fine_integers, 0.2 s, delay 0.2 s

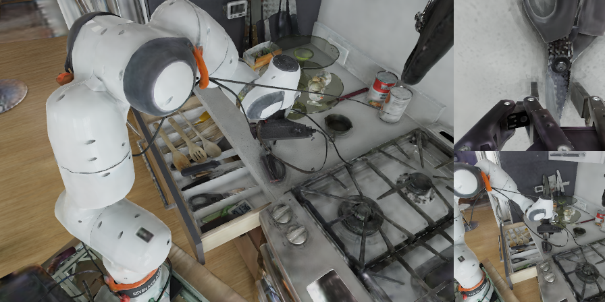R 554 -25 16, 11 11 -99, -68 73 1, 38. Camera -89 -359 779, 52 41 -75, 62 -78 0
55417,-2530,1572,-10908,27912,933,3818

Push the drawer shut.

55119,-2424,3065,-10869,27905,885,3816
